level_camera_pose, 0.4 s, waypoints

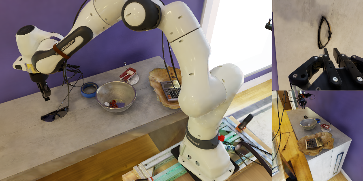R -402 889 906, 0 100 0, 58 0 -82, 19. Camera 1032, 0 68 73, 100 0 0
R400722476500600500558500418019

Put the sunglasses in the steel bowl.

R401731478500600500555500416072
